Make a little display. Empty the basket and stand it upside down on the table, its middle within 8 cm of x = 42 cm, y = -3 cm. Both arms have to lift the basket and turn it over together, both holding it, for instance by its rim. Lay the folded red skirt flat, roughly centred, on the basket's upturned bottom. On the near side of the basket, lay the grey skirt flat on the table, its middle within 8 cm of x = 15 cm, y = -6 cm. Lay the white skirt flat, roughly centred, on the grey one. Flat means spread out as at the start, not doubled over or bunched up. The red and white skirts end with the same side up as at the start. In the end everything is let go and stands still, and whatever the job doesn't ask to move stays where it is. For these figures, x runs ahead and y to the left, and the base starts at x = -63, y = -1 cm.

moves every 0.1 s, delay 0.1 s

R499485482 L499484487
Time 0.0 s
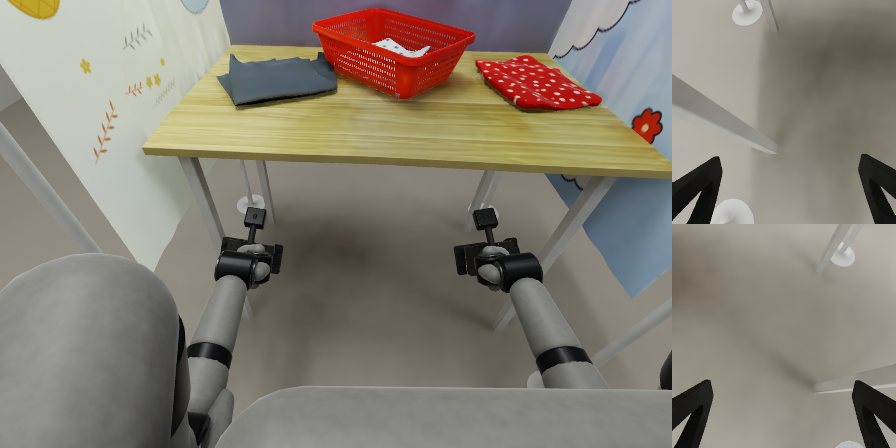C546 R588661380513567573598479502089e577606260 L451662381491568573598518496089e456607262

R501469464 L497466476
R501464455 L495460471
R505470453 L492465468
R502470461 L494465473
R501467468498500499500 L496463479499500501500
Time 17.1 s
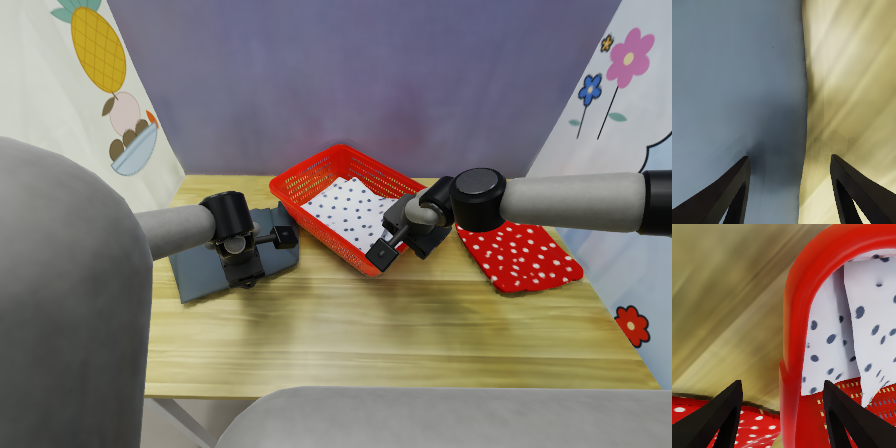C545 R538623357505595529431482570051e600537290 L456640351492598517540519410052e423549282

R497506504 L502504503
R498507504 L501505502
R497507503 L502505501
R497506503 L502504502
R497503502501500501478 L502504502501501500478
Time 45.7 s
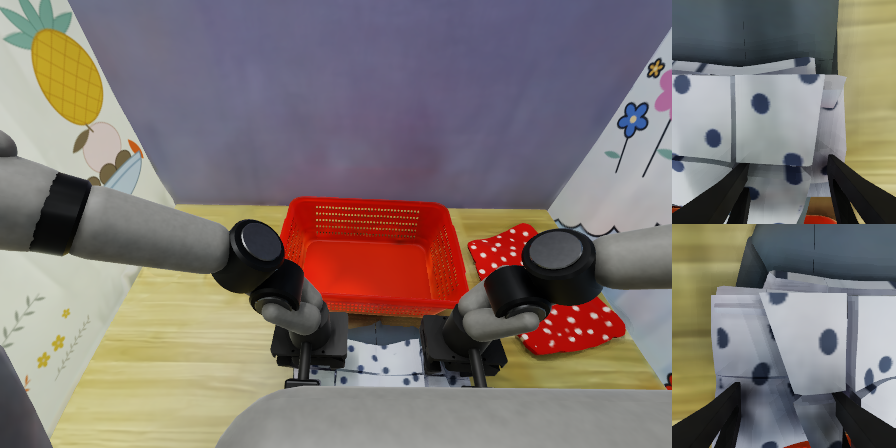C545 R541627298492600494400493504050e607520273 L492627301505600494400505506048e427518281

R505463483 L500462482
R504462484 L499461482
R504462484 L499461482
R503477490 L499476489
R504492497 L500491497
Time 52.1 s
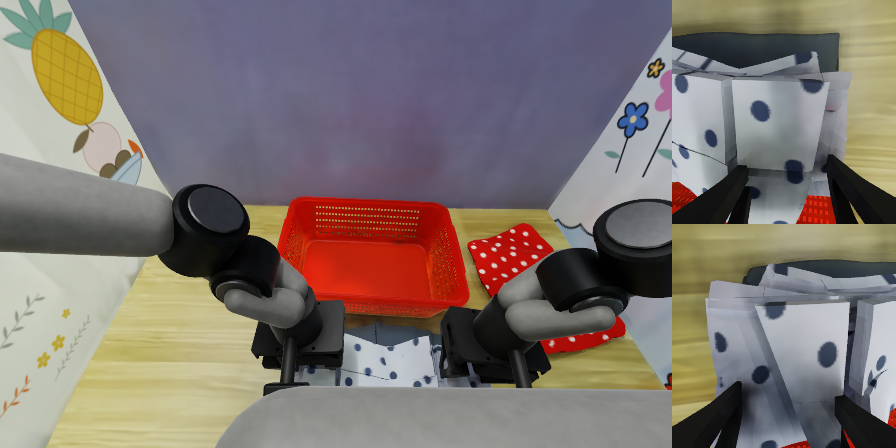C545 R541611291483598495402483505049e608508261 L493612295515599494401515504047e424508270

R499524499 L504523497
R501526497498499499490 L504523497498501499490
R504532501500500498490 L501529501500500500490
R502525501 L503523498
R501521498 L502520497499501500490
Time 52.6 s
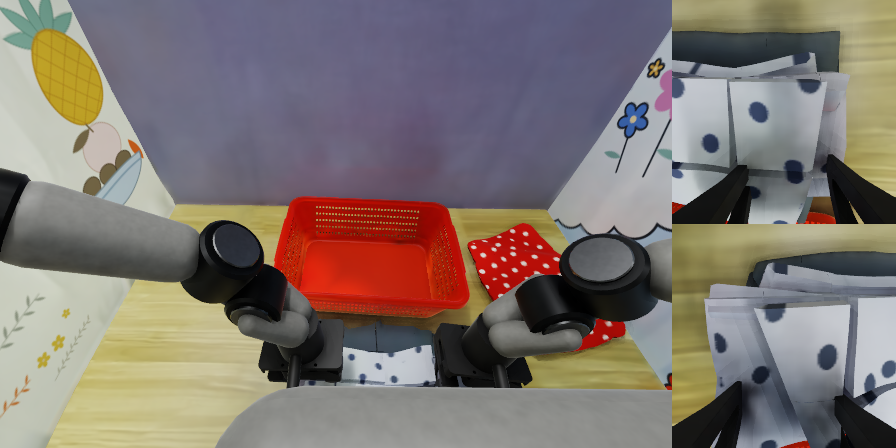C545 R542625291486599494401487505049e607514269 L492626293513599492401513505047e426515278

R502523503500500499490 L502522502500500501490
R503525503 L502523502
R502522502500500498490 L502520501
R501518502 L501516501
R501516501 L502514500
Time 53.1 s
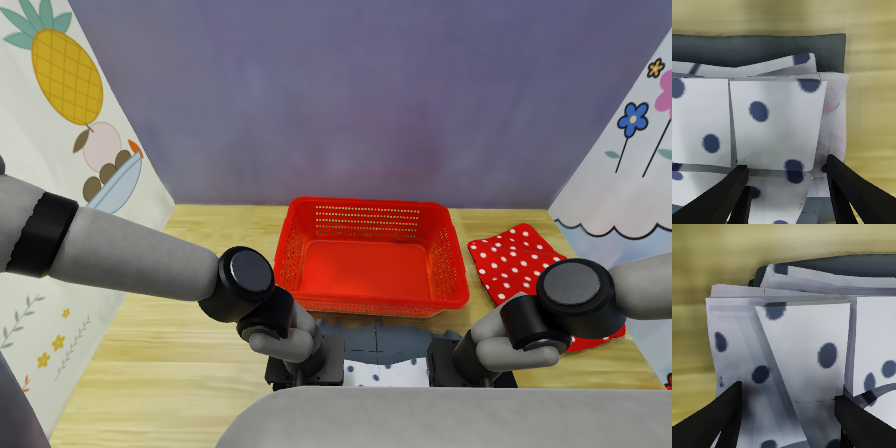C545 R542634292488599494401488505049e606520274 L493635294511599492401512505047e427521283

R497509500 L506508499
R492505500500500502490 L509505499500500497490
R491495499 L510497498
R490488497 L512489498
R489478497498499502490 L510480498498500498490
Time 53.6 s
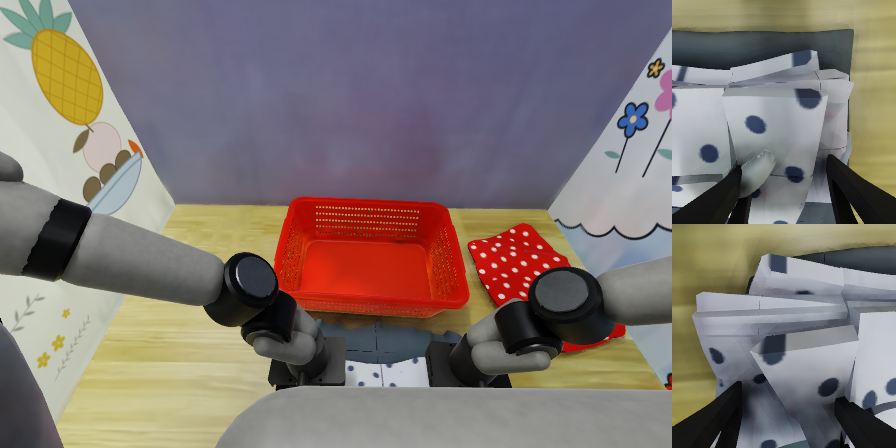C545 R542636292489599495401490506049e606521275 L493636295511599493401511505047e428521283

R489472495497499503490 L510473497497500498490
R489467496496499503490 L512467498497500497490
R490465495494499503490 L512464497495500496490
R489464493493499503490 L511463495493500496490
R489464492492499503490 L511463493492500496490
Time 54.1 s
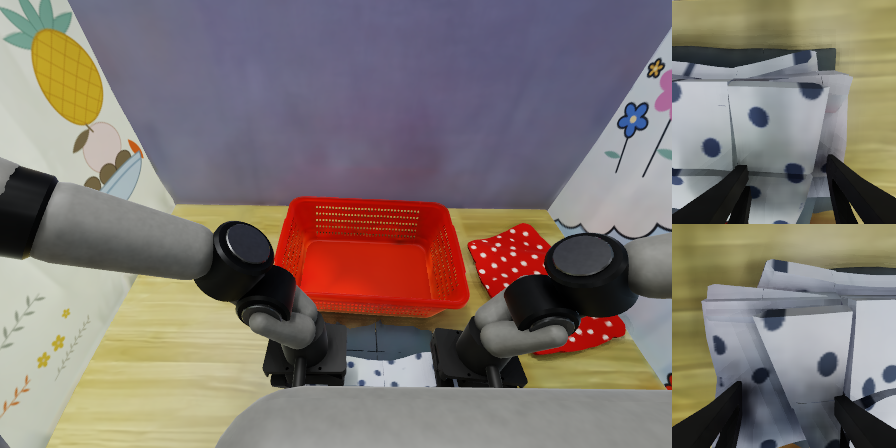C545 R542622289489598485401490508049e607514270 L493622292509598483401510503047e427514279

R489463491492499504490 L512463491492501497490
R491464493492499503490 L510463491492501497490
R495478498496500502490 L509476494495500496490e497495493
R495491502 L509490497498500496490e497501497
R495497500 L508497496498499497490
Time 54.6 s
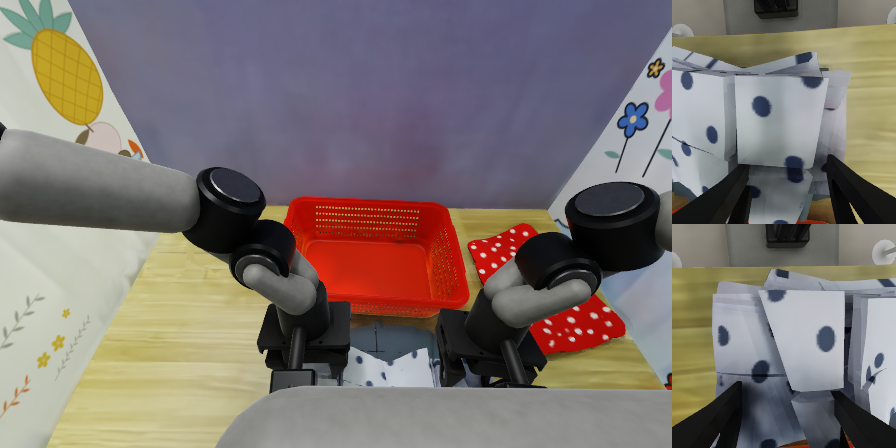C545 R540610286488596474401489508049e607509266 L493610290509596474401510503047e426509275

R494498500 L508497497499500497490
R494498499 L509496498499500497490
R494498500 L509496498499500497490
R494498500 L509496498499500497490
R494498500 L509496498499500497490
R499497500502501504490 L504496498501500494490
R503497500503501506490 L501495499502499492490
R505497499503501507490 L499495498502498491490
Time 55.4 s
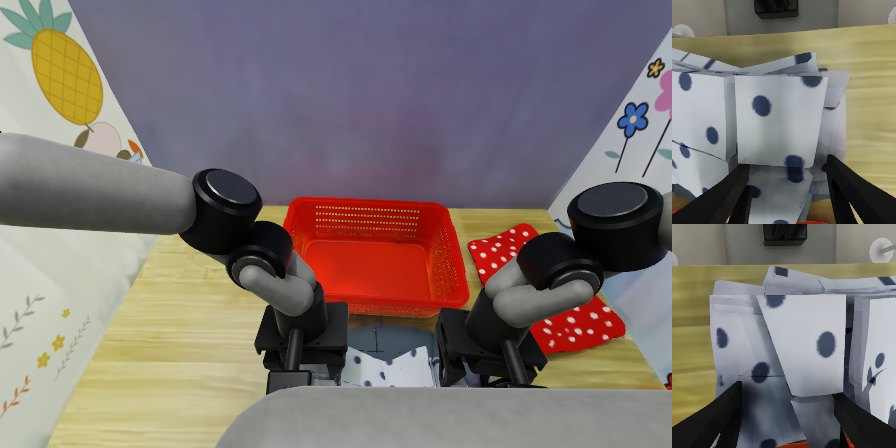C545 R540610287484596477401485508049e607508264 L492610290512596476401513503047e425509273

R502497499501500504490 L502496498501499494490
R502497498502500505490 L501497499501499494490
R504498500503501507490 L498497500502499492490
R506498499503501508490 L497497500503499491490
R507499499504501509490 L495498500503498489490
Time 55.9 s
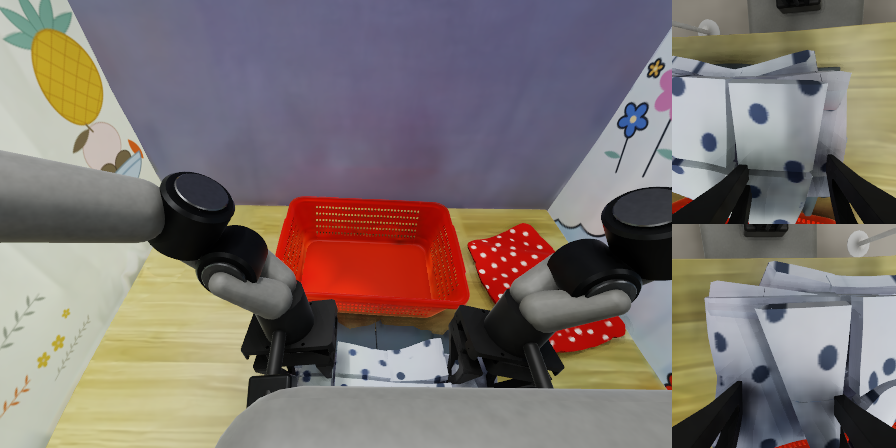C545 R541608287472594481404474508049e609507258 L492608290525594479403526502047e422508267

R508500499505502512490 L493499500504497487490
R507501500503502507490 L495500499502498492490
R507503500 L496501499
R507504501 L496501501
R507504501 L496501501
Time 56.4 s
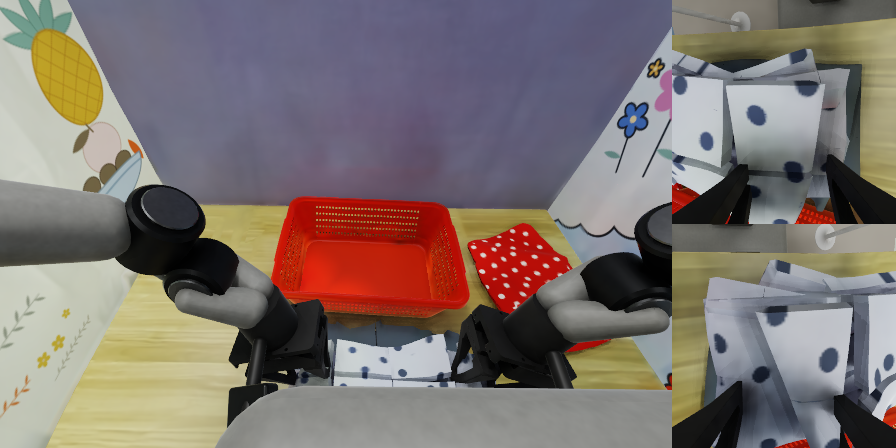C545 R541607286460591486408461508049e611508253 L492607289537591481407538502047e420509263

R507504501 L496501501
R507504501 L497501501
R507504501 L496501501
R507504501 L496501501
R506519501503501493490 L497516501504500505490
R505534501507501488490 L498531501508500510490
R505529499505500489490 L497528499505500509490
R504528499505499490490 L499526499505501508490
R502534502507500488490 L500533502508500510490
R504527498504500491490 L499526498505501508490
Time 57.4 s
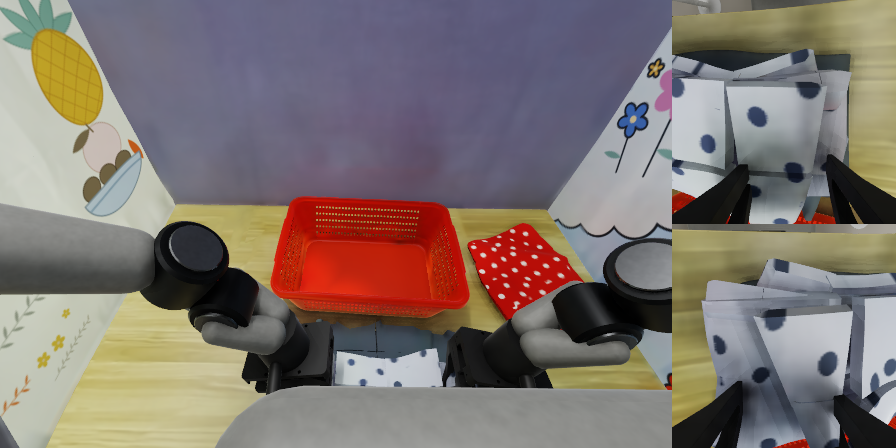C545 R541621287477597497403477505049e610512259 L492621290523597494403523505047e421513268

R502522498503499494490 L500521498504501505490
R502523503505500494490 L501522503505500504490
R504524501503500495490 L500522500503500503490
R504520501 L500517501
R504513508 L501510508
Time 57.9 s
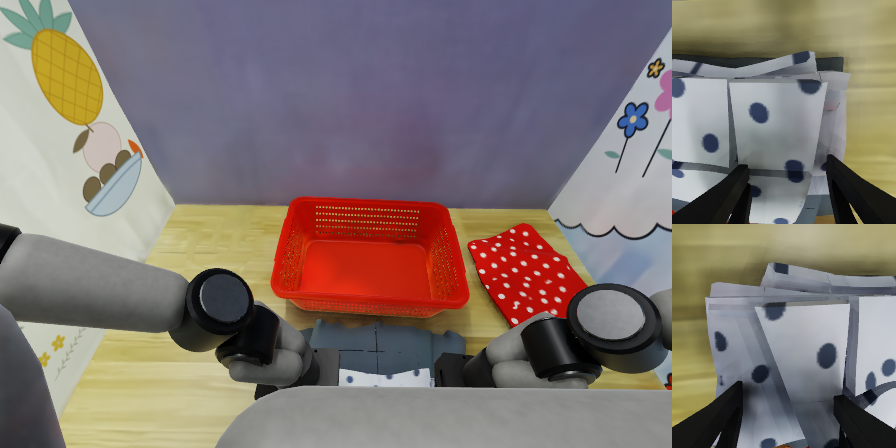C545 R541631286484599501401484503048e610518267 L492631289516599499402516506047e422520275

R504509512 L500507512
R504505515e502508503 L501504516
R504504516e502507502 L500502516
R505503513 L502500515
R506502515499501499490 L502498516
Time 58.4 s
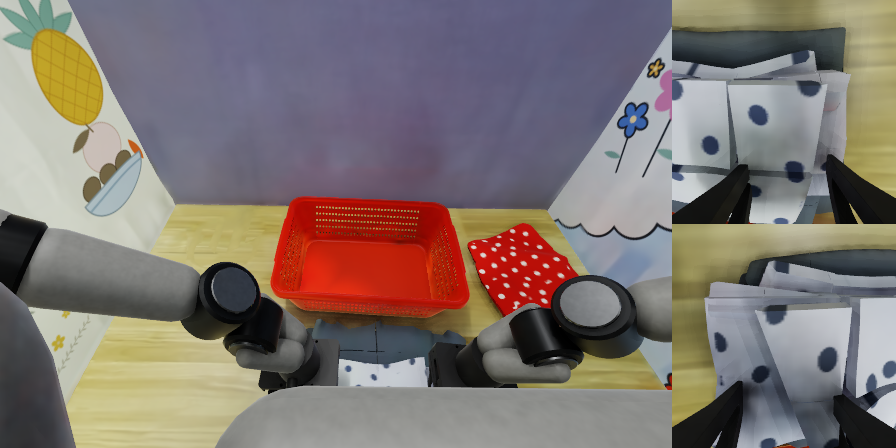C545 R542633292483599502401483503048e609521270 L492633295516599499402516507047e423522278

R505500518 L500498518499500500490
R505500519499500499490 L500498519
R504500520 L500498519
R504500518 L501498517
R503500514 L500499514
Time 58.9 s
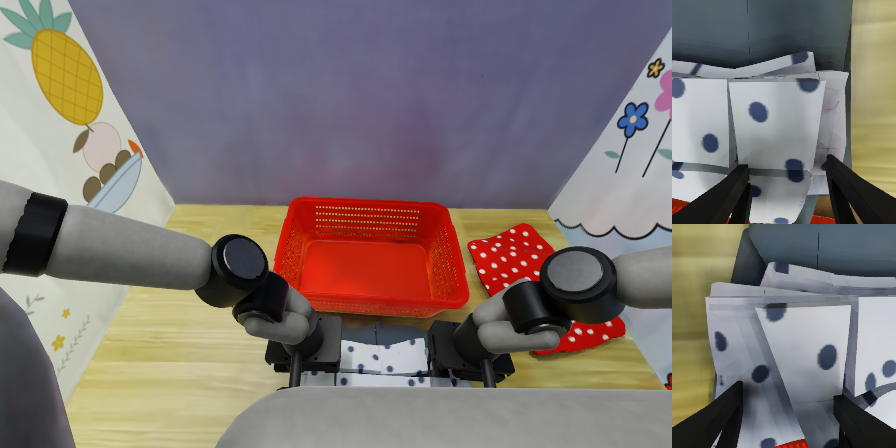C545 R542632300484599500401484503048e608522273 L493632303516599498402516507047e425522281

R503500509 L500499509
R504500508 L500499508
R504500508 L501499509
R504500511 L501498512
R503500510 L500499510
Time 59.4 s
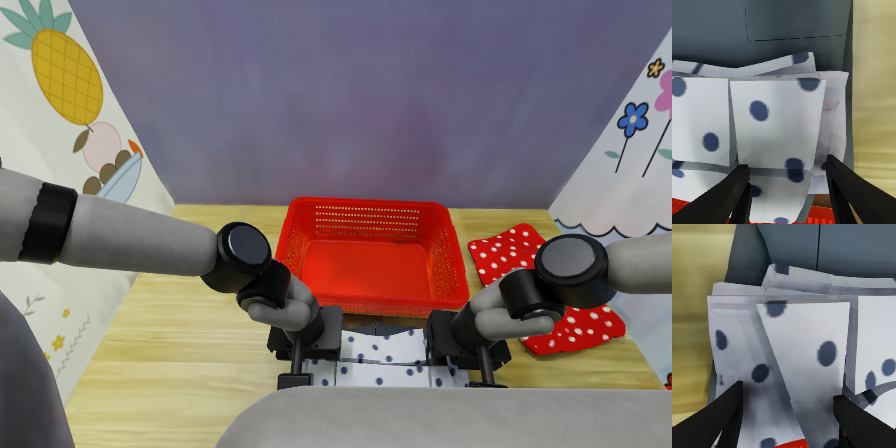C545 R542631304484599500401484503048e607522274 L493632307516599498402516507047e426522283

R504500510 L500499510
R504500509 L500499509
R504501506 L500499506
R503501503 L500499503
R503501503 L500499503
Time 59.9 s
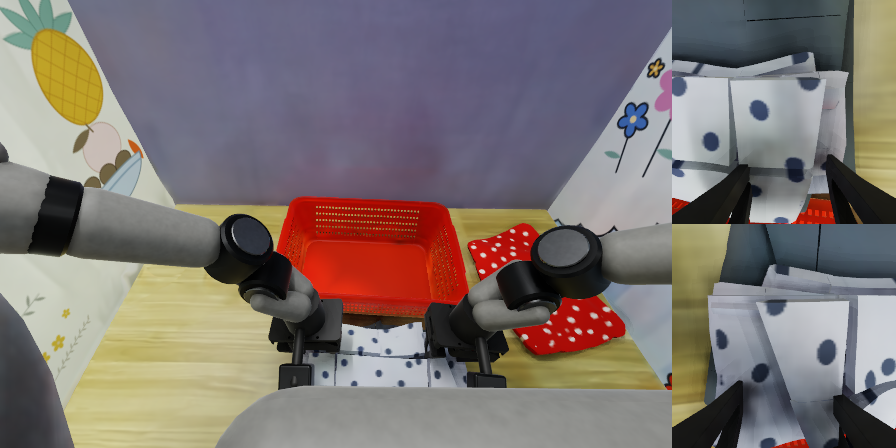C545 R542631306484599500401484503048e607522275 L493632309516599498402516507047e427523283

R504501503 L500500503
R504501503 L500499503
R503501503 L500500503
R502501501
hold
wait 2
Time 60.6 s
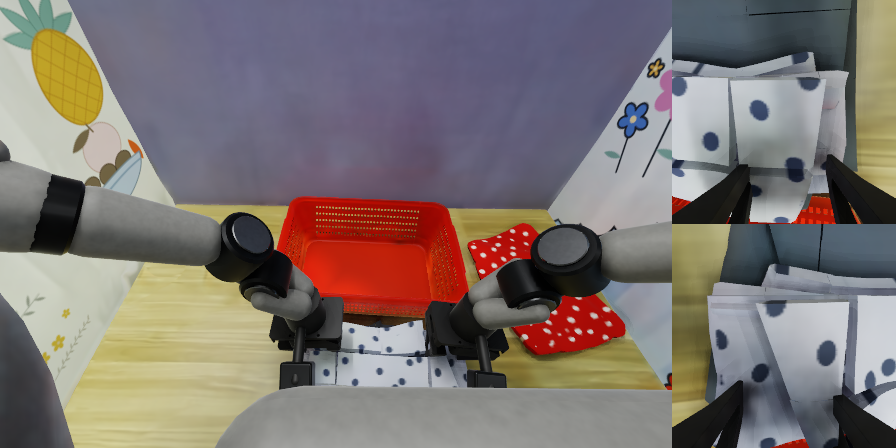C545 R543631306484599500401484503048e607522275 L494631309516599498402516507046e427523284

R501501500 L501504500
R501503500 L502507500
R501503500 L501506500500500500504
L501503499
L501494499500500500514
L500487499500500500514
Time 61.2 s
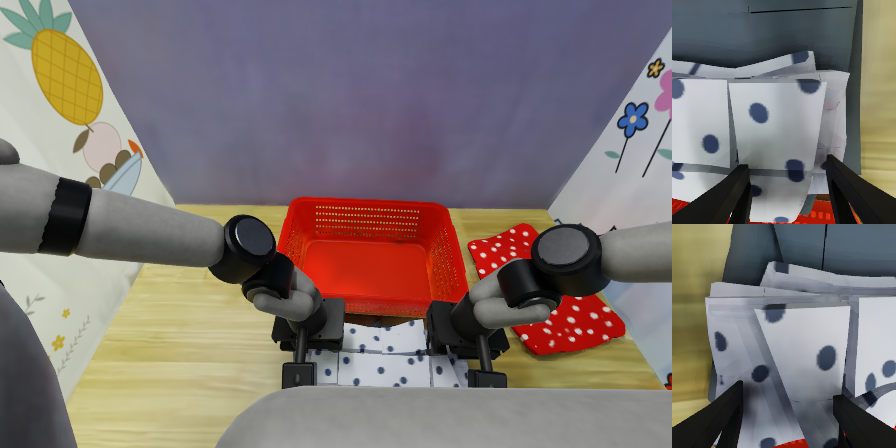C545 R543632307484599500401484503048e607522275 L494633310516599498402517507050e427522283

R498498499 L496477499500500499511
R497496498499500499490 L494469497
R496489495498500498490 L482471497499500495500
R497484493497500496490 L470477496498499493500
R494484494 L475486497498498494500
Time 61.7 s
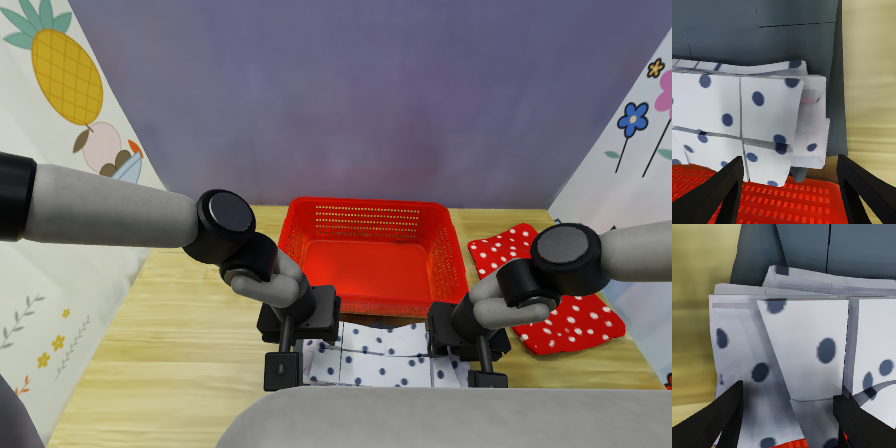C545 R544630305488599497401489506048e607521275 L488621307523597494403523506061e424516276

R492482494499499498490 L475490497499500494491
R492478493498499496490 L473489494498501492491
R491478494498499497490 L471490497498499494495
R487473497 L471494499499499496500
R483467497500499499490 L470497498499500496500
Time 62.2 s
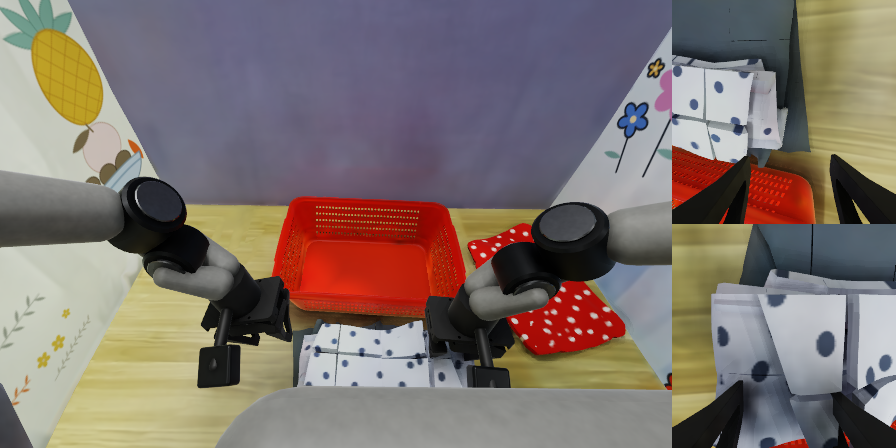C545 R542622302494600493400494506048e606516274 L475616306533594491406534505051e420512266

R485474499 L478499499
R485475501 L481501500
R482471499 L481503499
R481471501 L483503499
R480473500 L486503500
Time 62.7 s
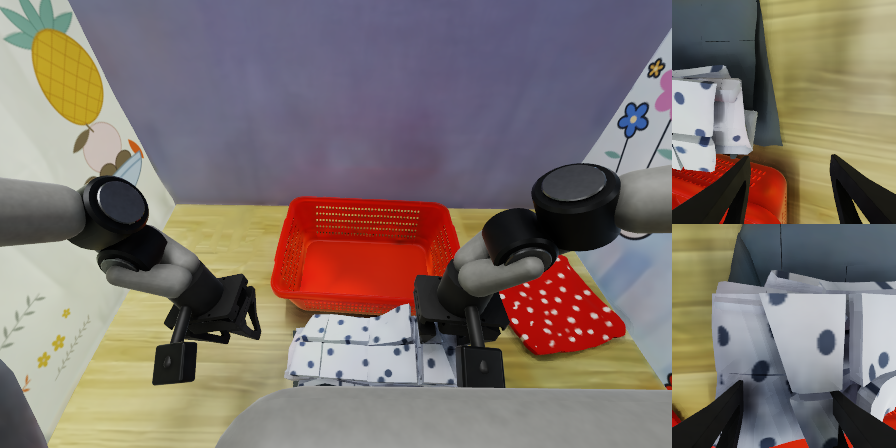C545 R535609303494600494400495506048e605511273 L463617307534594491406534504051e418511263

R477472499 L491501499
R478475500 L492501498
R477477499 L496501499
R474475498
R474476499
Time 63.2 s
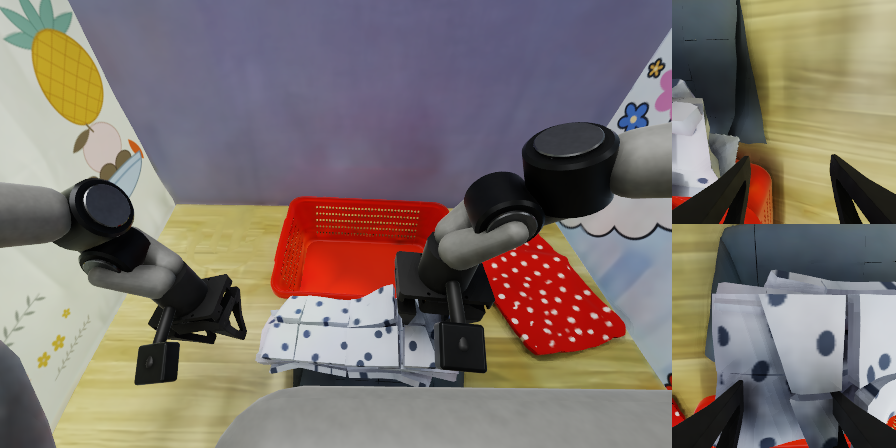C545 R526597304494600493400495507042e602508274 L460618307534594491406535504051e418511262

R475479497500498501460 L502500499
R473477497500499500460 L502500498
R476478499501498500461e485487508
R474480498501498501461e483487509
R469478500
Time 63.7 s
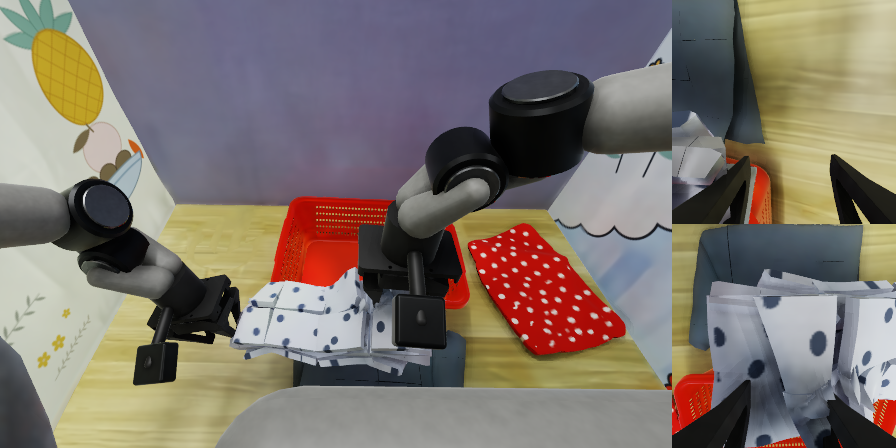C545 R516588304496600493400496506040e597504279 L459618307534594492406534504051e418511262

R476484499
R478486499 L503499499
R477487499 L503499499
R474484500 L503499500
R483490499 L504499499
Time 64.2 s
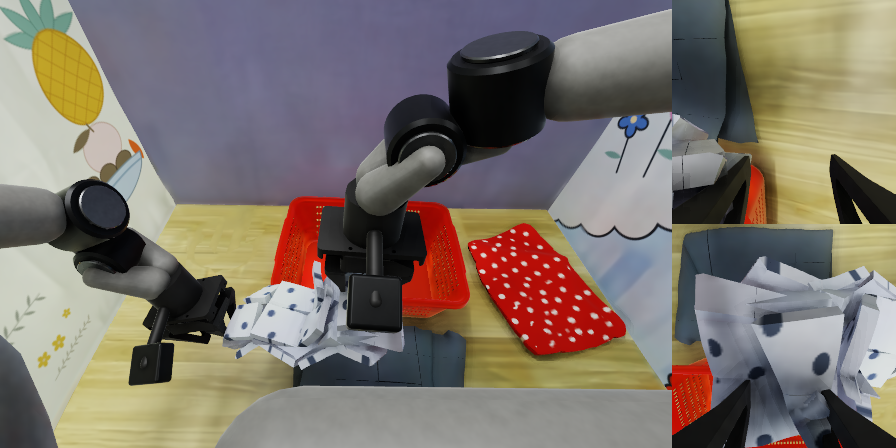C545 R506581304496600493400496506040e591502284 L457618308532594492406533504051e418511262

R486492500 L505499499
R485491500 L506499499
R483490500 L506499499
R486492499 L506498499
R488493499 L506498499
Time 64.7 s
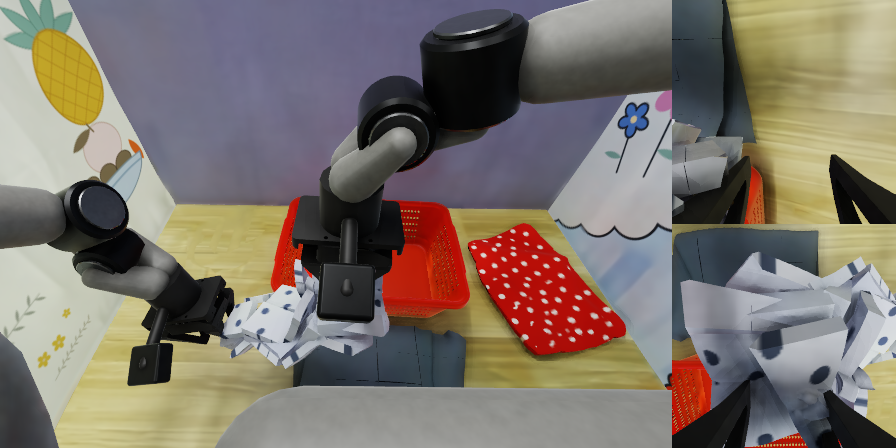C545 R502579305496600493400497506040e588502286 L457618307532594492406533504051e418511262

R488493499 L506498500
R487493499 L506498499
R487493500 L506498499
R489494500 L507498499
R491495499 L507498499
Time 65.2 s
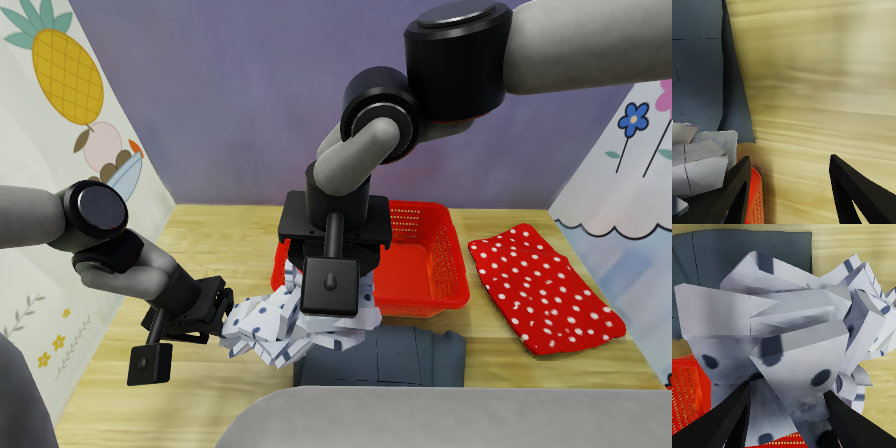C545 R499577305497600493400497506040e586501287 L457618307532594492406532504051e418511262

R493496499 L507498499
R493496499 L507498499
R493496499 L507498499
R493496499 L507498499
R493496499 L507498499
R493496499 L507498499
R493496499 L507498499
R507502498501499503490 L506498499
R520509498501499504490 L504498500
R516507497500499504490 L504498500
R517508496500500504490 L503498500
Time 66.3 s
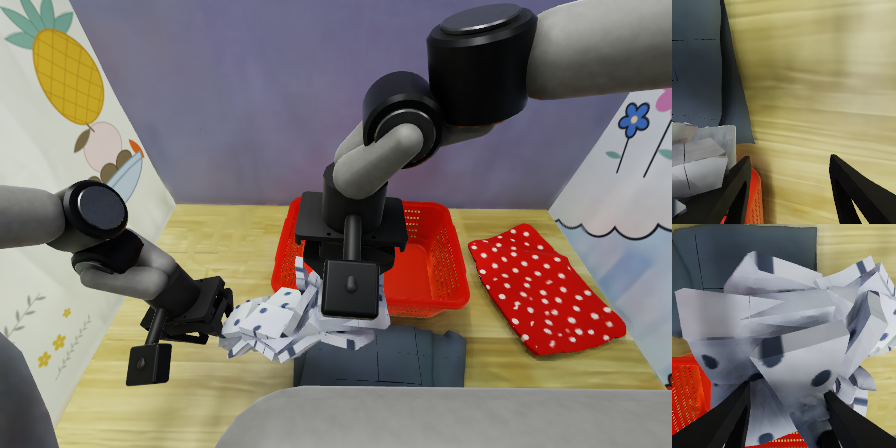C545 R506580306495600494400495508040e590501283 L457618307532594492406533504051e418511262

R521511494500498505490 L502498501500500498500
R518510493499499503490 L501498501
R519509496499500504490 L501498501501498497500
R523510494500498505490 L501498501501497496500
R525512493499499504490 L499499501501496497500
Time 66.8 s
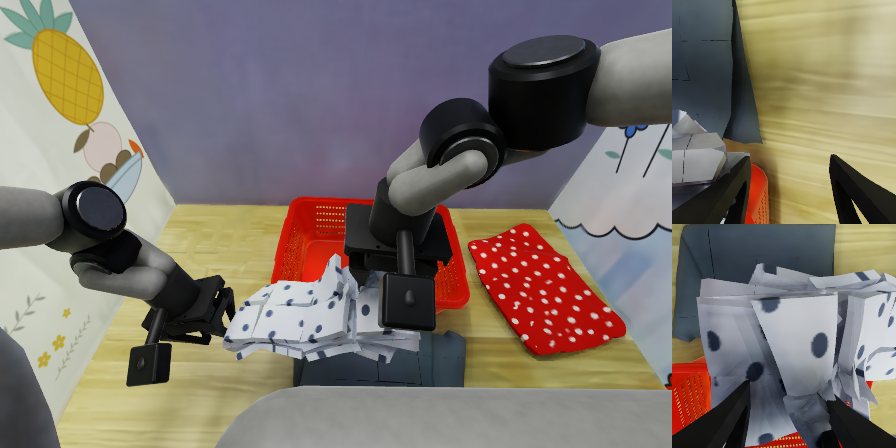C545 R516584305489599495401489505040e598502275 L458617307538592492408538503051e418511261

R526512494500500504490e513498476 L500499502501495496500
R528511494500499505490e513497474 L501498501501494494500
R530511495500499504490 L501499501500494495500
R528510500501500504490 L501498502500492494500
R530514499501501505490 L502496504501491493500
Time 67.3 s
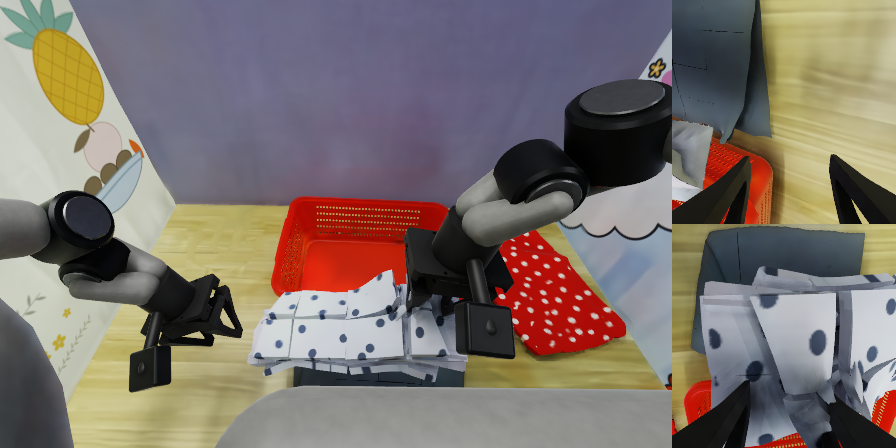C545 R530590304482598495402482504040e605503264 L460616307547588495412547495051e417512259

R526514496500501504490 L500496503502493494500
R524514497499500504490 L500495505502493493500
R521514498500499505490 L500494506502492493500
R520515497499501504490 L500495506502492493500
R510508496 L499497504501495496500
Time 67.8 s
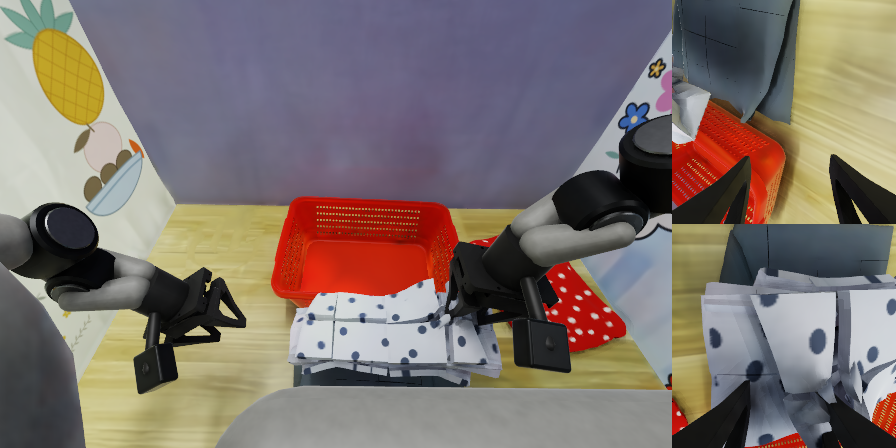C545 R543598303475597495403476505040e609505257 L462613309559581504420559485051e416512257

R507506497500499503490 L499498503501496497500
R507507497500499503490 L498497504501495497500e496503493
R510508497499500502490 L498497504501495497500e495503492
R507506497 L499500498500497497500
R505504497500499502490 L499502496499497498500
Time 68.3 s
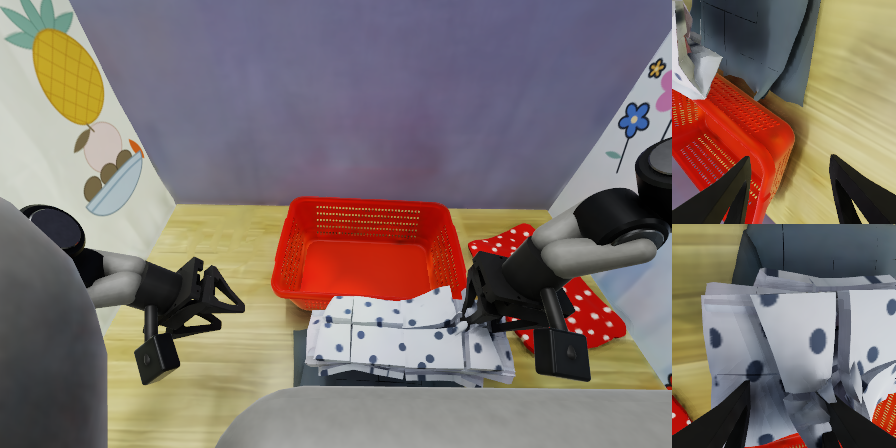C545 R548601303473596496404473505040e610506255 L461612311563577509425563481051e415513255

R504504496 L499499500500497498500
R504504496499500502490 L499498502501497498500
R504505497 L500498501501497498500
R504504498500500502490 L500499501
R501502497
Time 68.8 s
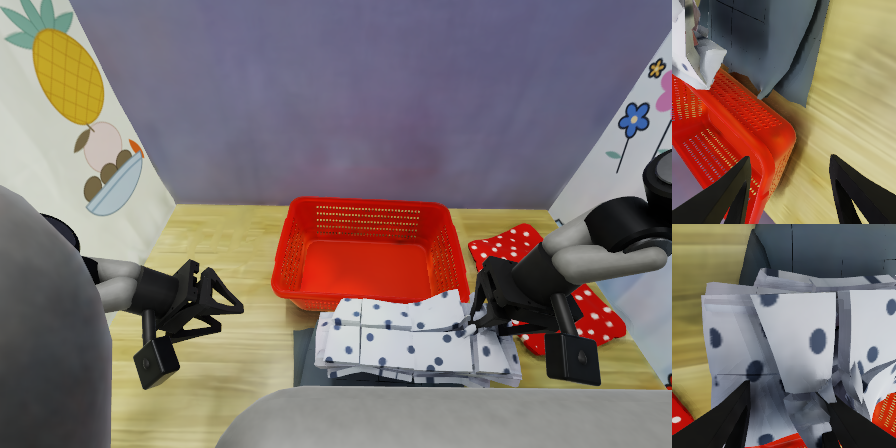C545 R550603303471596496404471505040e611507254 L461611312565575512428566479051e414513255

R499500496
R498500497
R498500497
R498500497
R498500497
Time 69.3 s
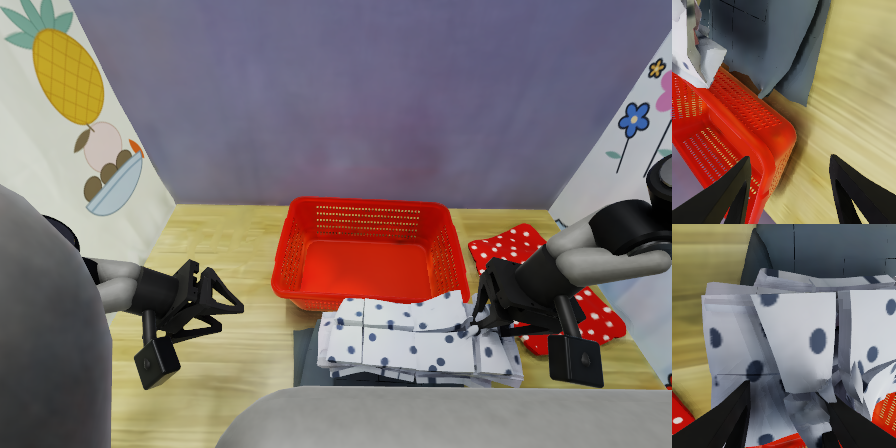C545 R551603303470595496405471505040e611507254 L461611312565575513428566478051e414513254

R498500497
R498500498
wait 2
R494507501500501507490 L499500494
R490515502501502515490 L499500488
R491520503501503517490 L499500485
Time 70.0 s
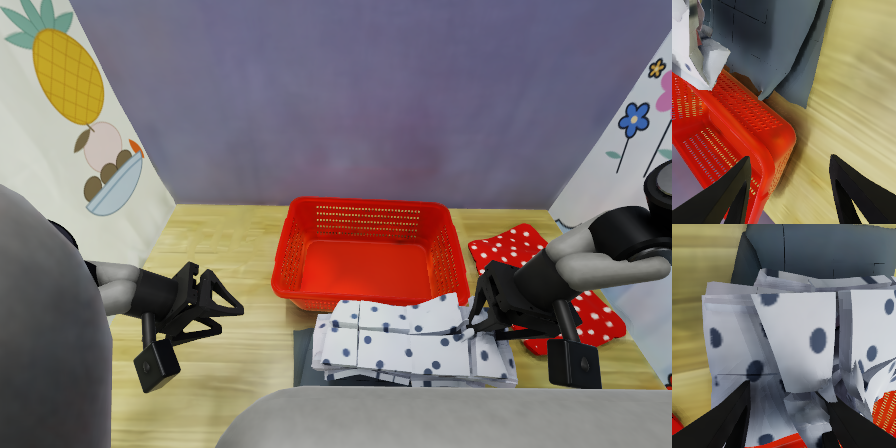C545 R548606302459591496409460505040e611509255 L461611309565575512429566477051e414513253

R492521504500504516490 L498499487
R490522503500503516490 L500499487501502500500
R489524504501503517490 L501499487
R488524503502503516490 L504500489
R490522503501502513490 L504500490
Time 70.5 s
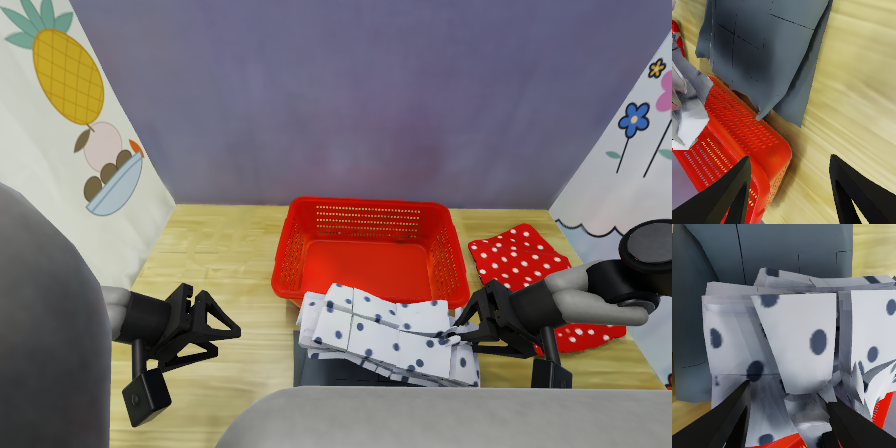C545 R544617304434575502425435509040e613518261 L462612301566574512429567478051e415511249

R491517503501501510490 L503500492
R494509504501501505490 L501500496
R495506506502501505490 L501501497501502501500
R495507507502501506490e504516502 L501501497
R496510505501502505490e505518501 L501500496
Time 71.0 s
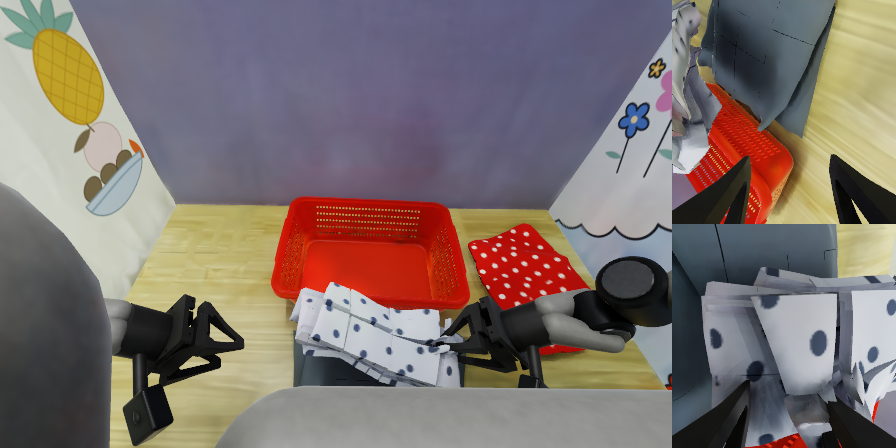C545 R540623305425566504434425509040e614526265 L464612298566574511429567479051e415511247

R497509500500502504490 L501500497
R496507499500501504490 L501500497
R496506503501501504490 L501500498
R498507504502501504490 L500500497
R497504505502501503490e503513498
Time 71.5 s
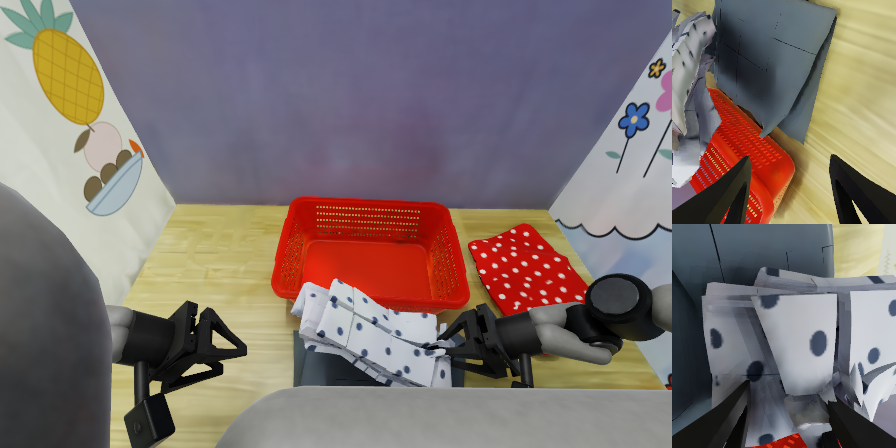C545 R539626303420560505440421510040e615532266 L465612296566574511429567479051e415510246

R499501505e504509497
R499500500
R501502498
hold
hold
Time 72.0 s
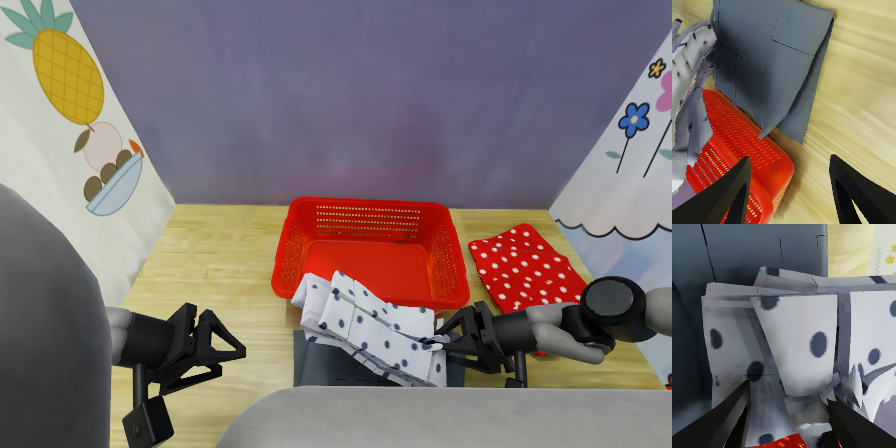C545 R538626306419559507442419509040e615534265 L465612296566574511428567479051e415510245

hold
hold
hold
R495477506500501503490
R491454511501503506490
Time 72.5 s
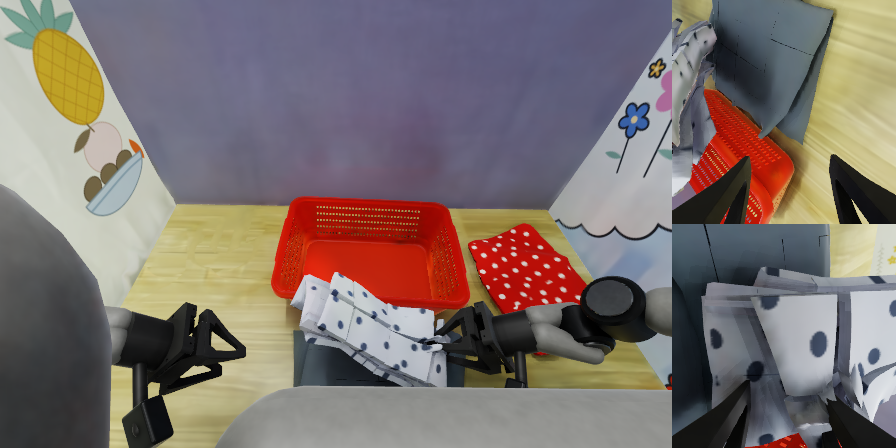C545 R537625305419558506443419510040e615532264 L465612296566574511428567479051e415510245

R491442518503504507490
R494445523503505507490
R494450525504507508490e504486487
R492452526505507510490e504492489
R492458524503508511490
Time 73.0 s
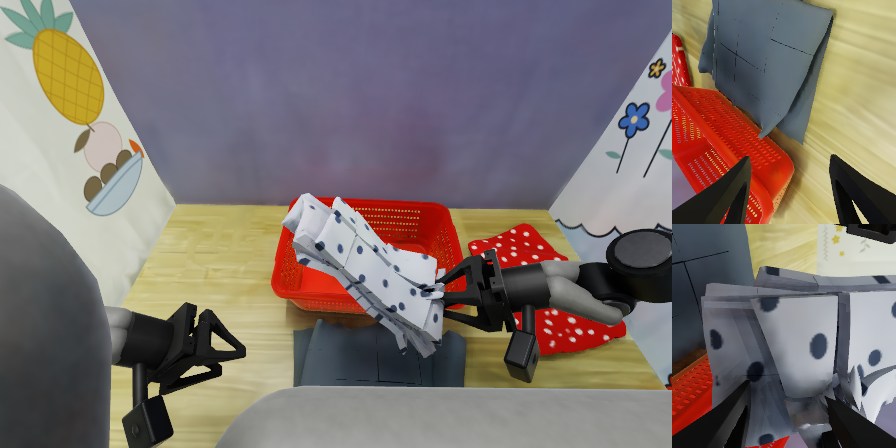C545 R532596316412545517456411508040e616524260 L465612296566574511428567479051e415510245

R493463523502509511490
R491457527504509512490
R492454530505508512490
R492454529506508512490
R491454529506509512490e502502501
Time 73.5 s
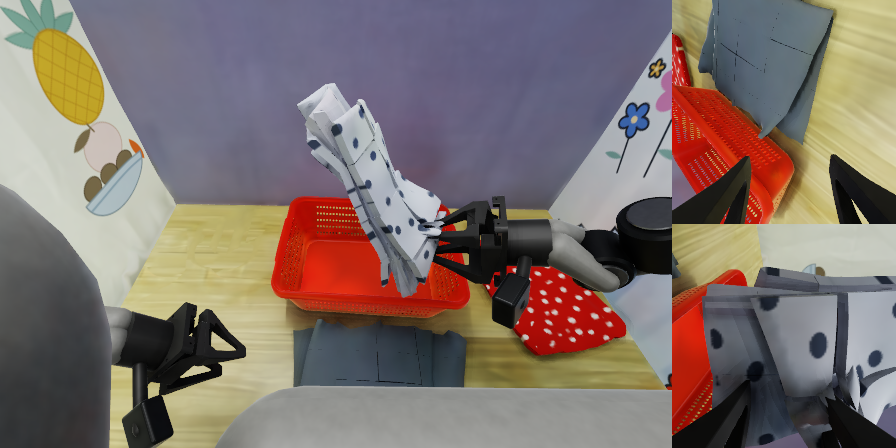C545 R529579327409527531476404511040e617522259 L465612296566574511428567479051e415510245

R494470517504505508490e503503500
R499493504500502503490
R504507500
R503501503
R503500504
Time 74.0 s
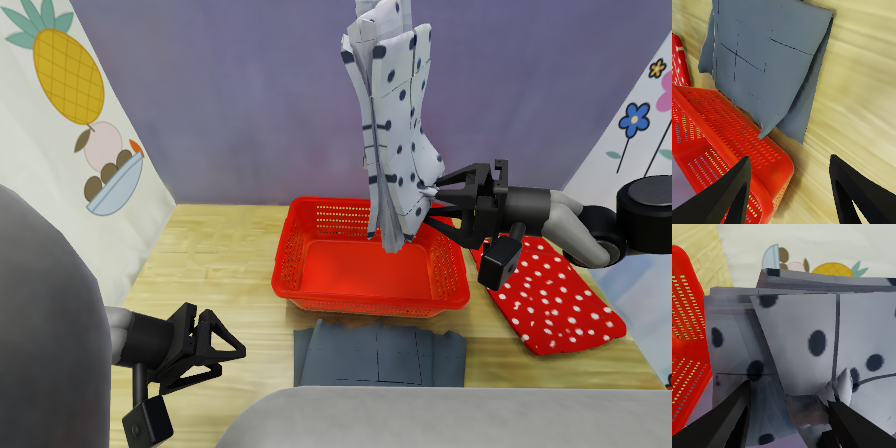C545 R526570331408518535483402507040e617522259 L465612296566574511428567479051e415510245

R503500504
R502500503
hold
hold
hold
